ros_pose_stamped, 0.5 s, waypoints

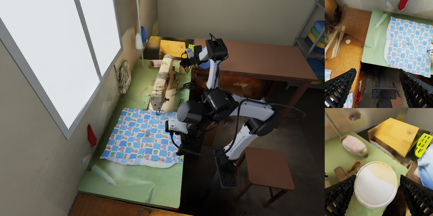R 136 -655 97, 45 -69 -56, -84 -55 0, 93. L 269 274 329, 48 1 -88, 0 -100 -1, 94. Camera 337 680 964, -1 -68 -73, -100 1 0
right_pose: {position: {x: 0.1356, y: -0.6551, z: 0.0969}, orientation: {x: 0.777, y: -0.421, z: 0.411, w: 0.224}}
right_gripper: {position: 0.0933}
left_pose: {position: {x: 0.2690, y: 0.2738, z: 0.3288}, orientation: {x: -0.969, y: 0.001, z: -0.246, w: 0.004}}
left_gripper: {position: 0.0940}

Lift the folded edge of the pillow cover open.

right_pose: {position: {x: 0.1189, y: -0.5906, z: 0.1398}, orientation: {x: 0.799, y: -0.419, z: 0.384, w: 0.195}}
right_gripper: {position: 0.0940}
left_pose: {position: {x: 0.2689, y: 0.2737, z: 0.3288}, orientation: {x: -0.969, y: 0.001, z: -0.246, w: 0.004}}
